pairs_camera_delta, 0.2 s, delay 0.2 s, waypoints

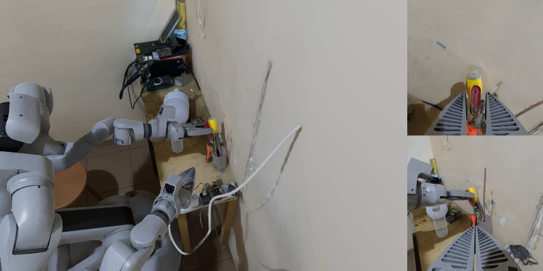R -40 129 1015, 36 -46 81, 92 30 -23, 0. L 14 -28 1150, 91 -4 42, 40 37 -84, 39. Camera 1100, 0 -61 -80

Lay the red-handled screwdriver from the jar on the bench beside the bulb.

R: position x=+0 y=+1 z=-1 rotation rx=-0.1 ry=-0.1 rz=+0.1 | L: position x=+0 y=-2 z=+1 rotation rx=+0.0 ry=+0.0 rz=-0.2 grip=-39
